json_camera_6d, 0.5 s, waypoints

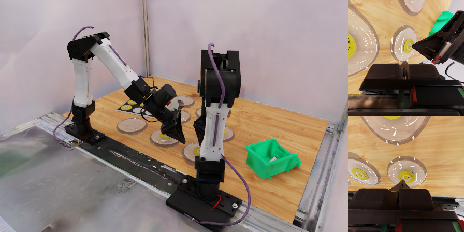R 109 99 1000, 4 75 66, 76 41 -51, 0. L 34 89 987, 72 62 33, 66 -45 -60, 0. Camera 621, 0 -87 -49
{"right": {"position": [0.109, 0.099, 1.000], "rotation": [0.654, -0.518, 0.551, 0.755, 0.412, -0.510], "gripper": 0.000}, "left": {"position": [0.034, 0.089, 0.987], "rotation": [0.220, -0.648, 0.729, 0.664, -0.448, -0.599], "gripper": 0.000}}

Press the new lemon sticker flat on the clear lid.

{"right": {"position": [0.109, 0.103, 1.000], "rotation": [0.602, -0.539, 0.590, 0.795, 0.329, -0.510], "gripper": 0.000}, "left": {"position": [0.031, 0.099, 0.986], "rotation": [0.157, -0.629, 0.761, 0.649, -0.515, -0.560], "gripper": 0.000}}
